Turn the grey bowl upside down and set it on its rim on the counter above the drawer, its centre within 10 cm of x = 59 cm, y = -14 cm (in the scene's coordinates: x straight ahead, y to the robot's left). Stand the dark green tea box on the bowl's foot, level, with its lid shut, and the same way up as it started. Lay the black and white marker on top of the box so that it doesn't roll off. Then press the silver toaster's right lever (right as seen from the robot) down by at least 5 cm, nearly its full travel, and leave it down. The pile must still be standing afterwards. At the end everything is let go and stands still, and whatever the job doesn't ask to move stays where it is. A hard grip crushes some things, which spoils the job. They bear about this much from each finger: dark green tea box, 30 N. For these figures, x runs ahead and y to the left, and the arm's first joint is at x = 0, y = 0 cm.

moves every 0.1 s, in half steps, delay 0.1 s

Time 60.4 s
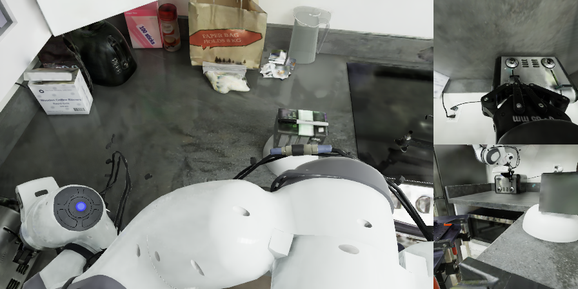C554 R396675310438577513479500402000e529575271

R474532509502498506500
R474532509502498506500
R476524509502498506500
R476524509504498506500
R476524509504496504500
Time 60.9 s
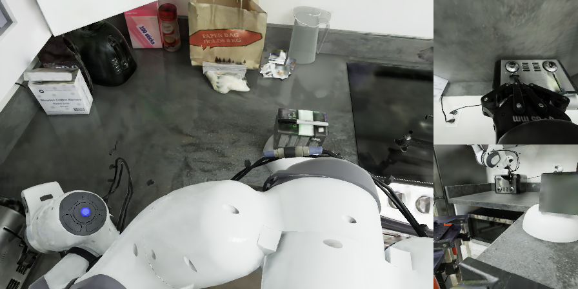C554 R396679310438577513479499402000e528577272

R476526509504496504500
R476526509504496504500
R478522509504496504500
R478518509504496504500
R479514509504496504500
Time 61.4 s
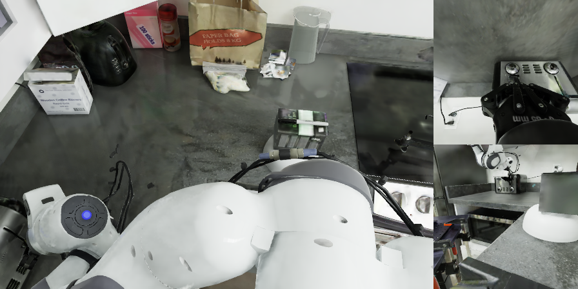C554 R395682310438577513479499402000e527579273

R479510509504496504500
R479510509504496504500
R479510509504496504500
R481510509
R488508507
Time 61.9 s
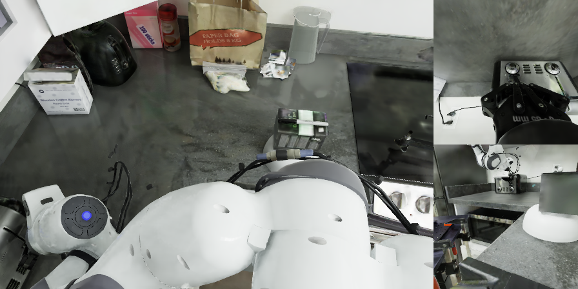C554 R394682310437576513480500402000e526580273

R494508504
R500508500
R502508498
R504508498
R504508498
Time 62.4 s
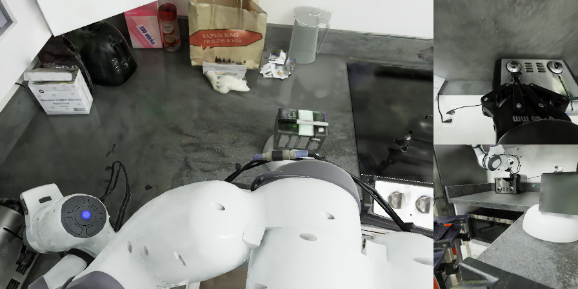C554 R392682311435575513480501402000e525581274

R504508498
R504508498
R504508498
R504508498
R504506498
R506502496
R506496496
R512480497
R516466495
R534450492
R553434487
R571422484498502498540
R581414480498502500540
R587414479498502500540
R591416479498500500540
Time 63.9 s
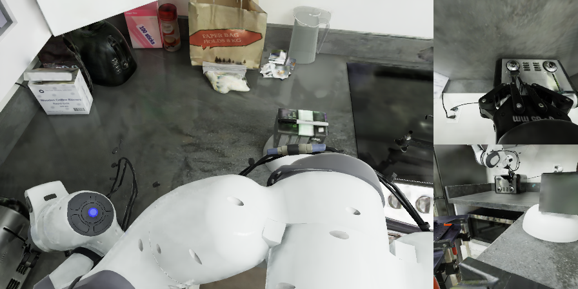C554 R398677310436576513480500402016e530576273

R573432484500500500540
R555446489500500500540
R537460490500502500540
R524466491500502500540
R518468493500502500533
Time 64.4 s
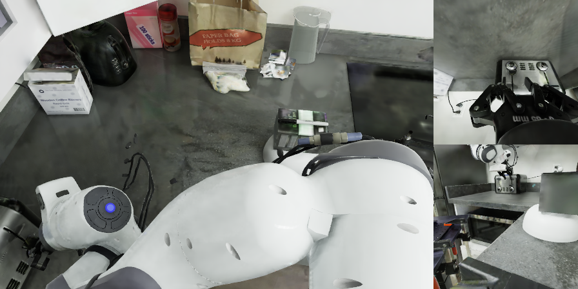C554 R406671309436576513481500402060e538569272

R516466495500502502524
R514468495500502502515
R510476495500500500507
R506486494
R502498496
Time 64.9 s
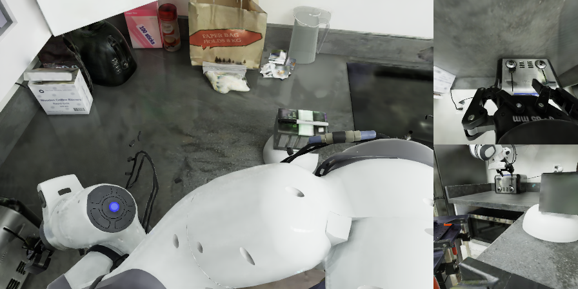C554 R408667308436575513480500402088e540566271

hold
R498506504
R496506506
R496504504
R494502504
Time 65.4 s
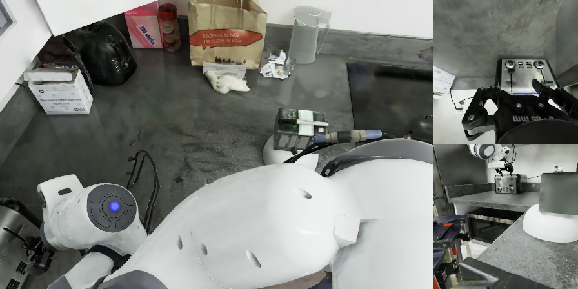C554 R409667308436576513480500402088e541566270

R494502502
R494502502
R494502502
R494502502
R494502502
R494500502
R494500502
R496500502
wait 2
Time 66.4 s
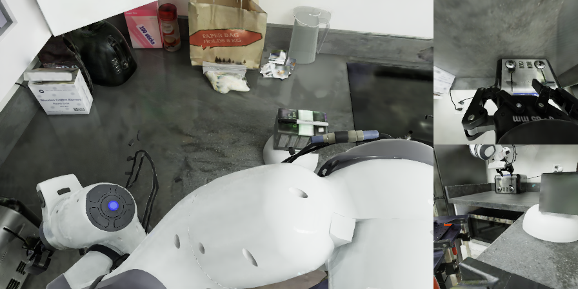C554 R408667308436576513480500402088e540566270

hold
hold
hold
hold
